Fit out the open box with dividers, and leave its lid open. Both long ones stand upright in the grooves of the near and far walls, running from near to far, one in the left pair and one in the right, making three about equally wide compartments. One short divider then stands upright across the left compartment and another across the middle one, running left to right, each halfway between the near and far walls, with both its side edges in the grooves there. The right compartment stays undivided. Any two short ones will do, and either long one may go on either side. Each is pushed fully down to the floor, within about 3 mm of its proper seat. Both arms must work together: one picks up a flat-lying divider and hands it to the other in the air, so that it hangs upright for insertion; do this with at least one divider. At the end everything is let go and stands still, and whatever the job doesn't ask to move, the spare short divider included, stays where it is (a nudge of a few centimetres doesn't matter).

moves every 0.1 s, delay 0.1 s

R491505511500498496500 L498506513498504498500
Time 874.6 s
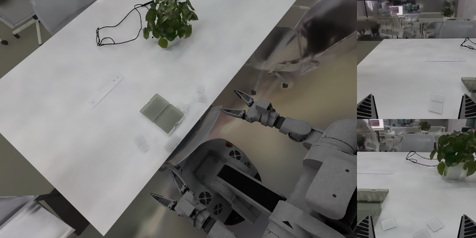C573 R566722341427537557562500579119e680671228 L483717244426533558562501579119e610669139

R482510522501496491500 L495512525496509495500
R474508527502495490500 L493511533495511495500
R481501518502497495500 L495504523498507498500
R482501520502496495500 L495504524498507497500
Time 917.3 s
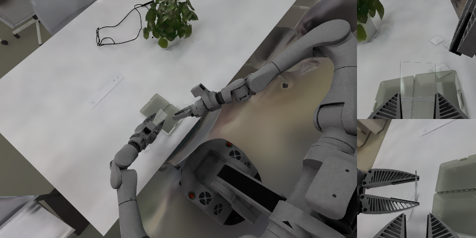C573 R499728319422561486536561570029e640641358 L479739322534561571574529439047e480650190

L505503499514525526500e501512505
L504503500514525526500e501512507
L506504499513524525500
L506502500514524525500
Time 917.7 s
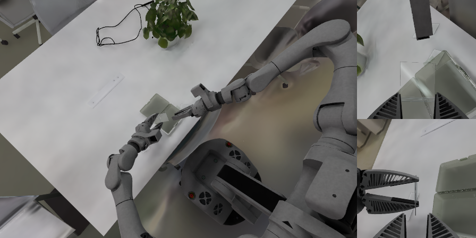C573 R499728319422561486536562570029e640641358 L479740321534562570530564429047e480653192

L504499501515524525500
L504498501514524525500
L504498502514524526500
L504497502514525526500
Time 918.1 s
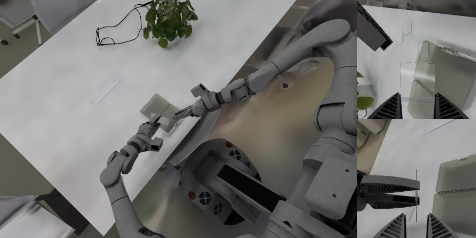C573 R499728319422561486536562570029e639640358 L478741320534562570478578442047e480653195

Re496495501 L505498502514525525500
R489508498e481498505 L507497502509515514500e501504498
R479513497501500500500 L506497502504505504500e501504498
R482520495 L506504499
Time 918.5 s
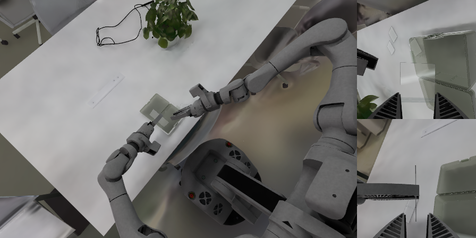C573 R495729319422561487536562570029e636640359 L478739321535561571444574463047e480652195

R487518494 L502504499
R489513496
R491511497
R492509497
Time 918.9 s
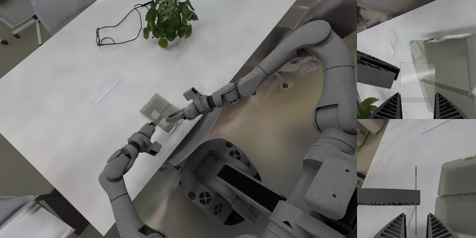C573 R490734318422561487536561570029e627642360 L479740321535561571444574463047e480653195

R494507498
R495505498
R495505499
R495504499
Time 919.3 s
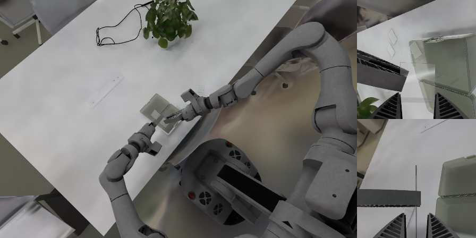C573 R487737317422562487536561570029e623643360 L479740321535561571444574463047e480653195

R495504499
R495504499
R497503499
hold
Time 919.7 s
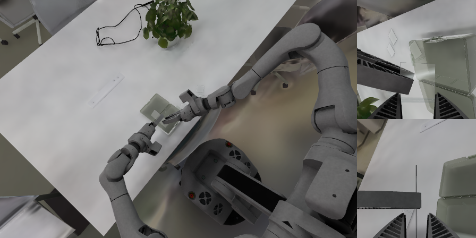C573 R486738317422562487536561570029e621644360 L479740321535561571444574463047e480653195

hold
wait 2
R500500500500500499495
R500500500501500500495
R500500500501499500491
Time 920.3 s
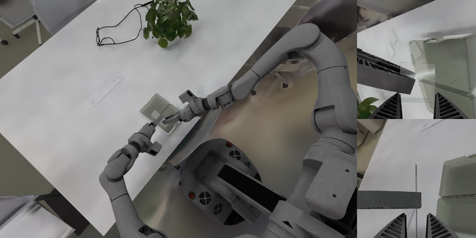C573 R485738317422562487537561570026e620644360 L479740321535561571444574463047e480653195

R500500499501499500491
R501501499500500500491
R501500500500500500493
R501500500500500500494
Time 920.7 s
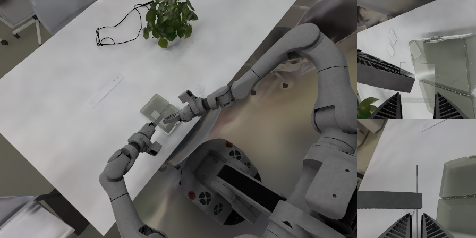C573 R485738316422562487536561570011e620644360 L479740321535561571444574463047e480653195

R501501500500500500495
R501501500500500500495
hold
hold
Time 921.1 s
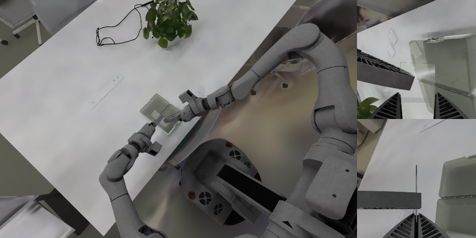C573 R485738317422562487536561570001e620644360 L479740321535561571444575463047e480653195

hold
R500500499500500500506
L500500500500500500514
L500500500500500500514
L500500500500500500510
hold
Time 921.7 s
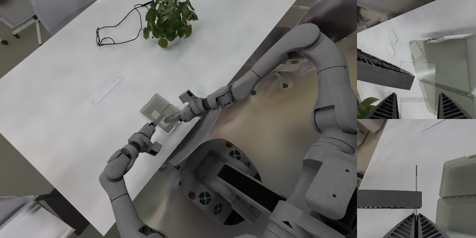C573 R486738316422562487536561570001e620644360 L479740321535561571444575463059e480653195

hold
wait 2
L495491490
L489482479
L487478476
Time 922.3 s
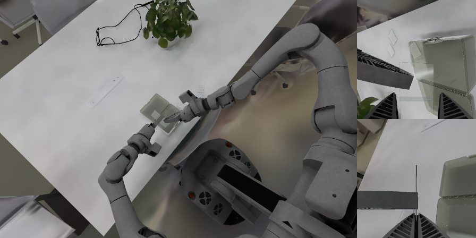C573 R485738316422562487536561570001e620643360 L478739319535561571445575463059e480652193

R505503505504501493500 L485487478496501504500
R510506510508503487500 L483497479492501507500
R510502509510502485500 L481509482489501510500
R510502508510502485500 L482519485487502511500
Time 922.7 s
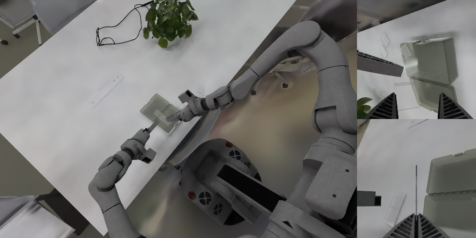C573 R489741320430572494546550573001e616640360 L471737310531569566440568458059e480647190

R510502508509502485500 L484520488486502512500
R510504508509502484500e472488495 L482520488486502512500
R510504510509502484500e469490493 L482520489486502511500
R512507509509502484500 L482520489486502511500e498487526
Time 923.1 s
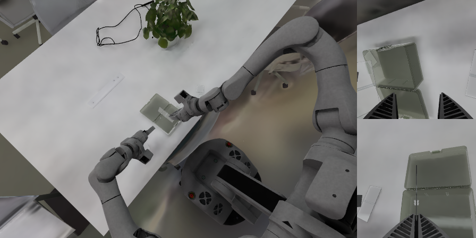C573 R493743324448585507557528577001e605633358 L464746303520585550430547447059e479644196

R512506509509502484500 L483519489486503511500e499486528
R510505508508501484500 L477514493487502512500
R505502504505500490500 L487507498493501508500
R502509501503500494500 L492508497493502506500
